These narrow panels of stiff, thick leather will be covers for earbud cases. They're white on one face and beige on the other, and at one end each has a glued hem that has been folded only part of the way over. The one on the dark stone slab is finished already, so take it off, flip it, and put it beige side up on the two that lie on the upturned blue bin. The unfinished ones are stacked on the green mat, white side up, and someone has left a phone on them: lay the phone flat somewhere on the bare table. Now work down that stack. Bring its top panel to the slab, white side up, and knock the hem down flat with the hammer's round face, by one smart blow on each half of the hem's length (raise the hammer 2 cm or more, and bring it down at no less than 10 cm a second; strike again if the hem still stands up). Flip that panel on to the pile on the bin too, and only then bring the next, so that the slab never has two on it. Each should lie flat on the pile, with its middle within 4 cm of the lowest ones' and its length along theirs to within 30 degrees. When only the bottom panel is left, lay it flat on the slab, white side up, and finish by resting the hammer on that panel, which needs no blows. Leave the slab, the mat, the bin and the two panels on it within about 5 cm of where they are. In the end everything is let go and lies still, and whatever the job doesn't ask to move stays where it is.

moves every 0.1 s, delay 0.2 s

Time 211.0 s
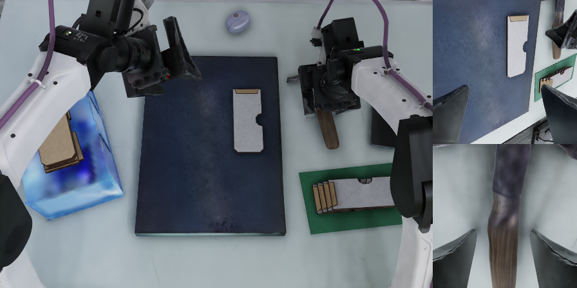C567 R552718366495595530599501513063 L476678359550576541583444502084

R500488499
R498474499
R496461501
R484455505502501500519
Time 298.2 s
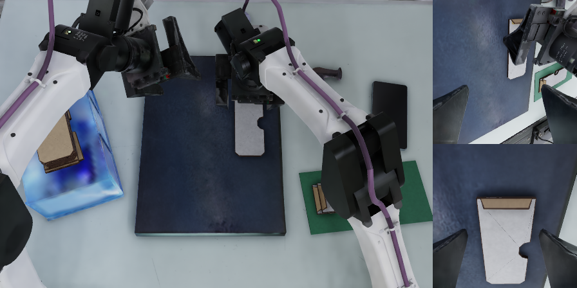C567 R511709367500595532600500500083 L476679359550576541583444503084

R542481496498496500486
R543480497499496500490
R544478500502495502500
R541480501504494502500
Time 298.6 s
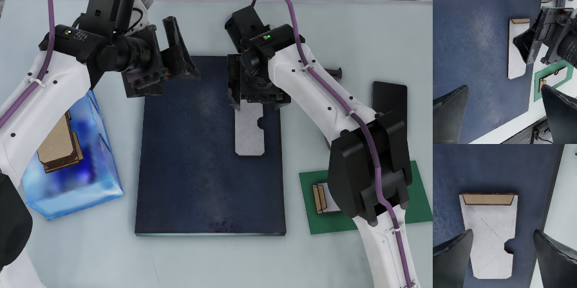C567 R518709366501596528600498502070 L476679359550576541583444503084

R541484499503492502500
R541485500503492502500
R541486503504492503500
R539487501503493502500
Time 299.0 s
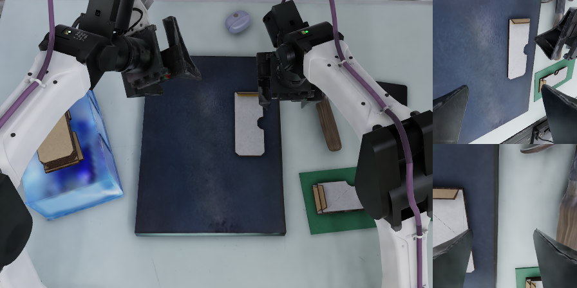C567 R532707366500596528600498505070 L476679359550576541583444503084

R529486501503493502500
R521488501504494502500
R516490499503494502500
R514492497503495502500
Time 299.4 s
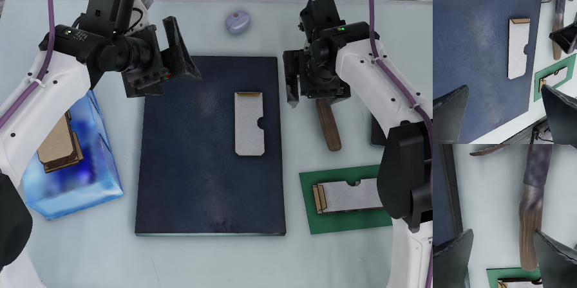C567 R544707367499596528600499508070 L476679359550576541583444503084

R512491498503496502500
R513490499503497502500
R512489499503497502500
R508488499503497502500
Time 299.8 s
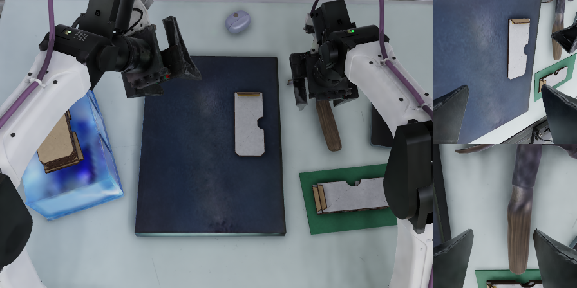C567 R548708367497596528599500511070 L476679359550576541583444503084

R505491497503498502500
R504493497503498502500
R504494497503498502500
R504491498503499502500
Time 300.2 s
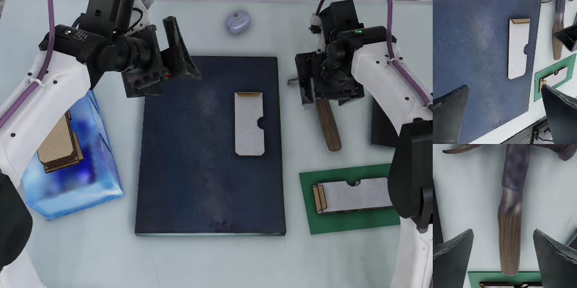C567 R550709367497596528599500513070 L476679359550576541583444503084

R503489499503499502500
R502487499503499502500
R501487498503499502500
R501487498502499502500
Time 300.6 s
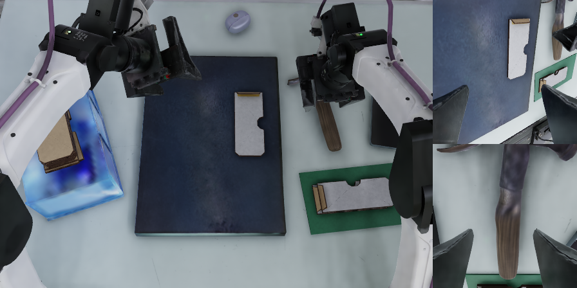C567 R551710367496596528599500513070 L476679359550576541583444503084

R501487498
R501488498
R501493497
R501498497
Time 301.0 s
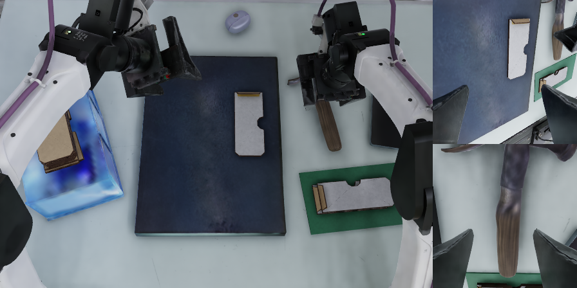C567 R551708367495595530599501514070 L476679359550576541583444503084

R500503497
R500505498
R500505498
R501504498
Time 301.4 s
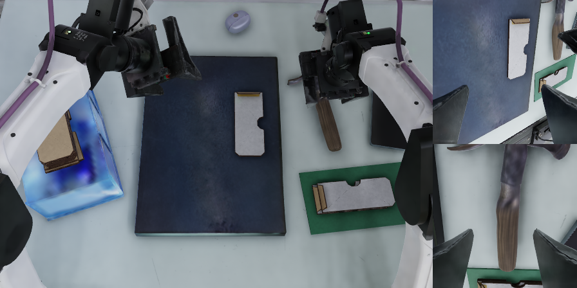C567 R551706366494595531599502515070 L476679359550576541583444503084

R501504499
R500504499
R500504499
R501504499
R500504499
R503507496
R506511493499499499500
R506517494
R504516500
R500508507505500500500
R498507510505500501500
R498508509505500501500
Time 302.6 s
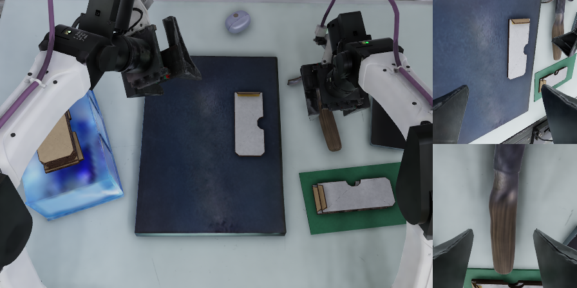C567 R553712362495596526599501515070 L476679359550576541583444503084

R498508508504500500500
R499510507503500500500
R499509507
R499511507
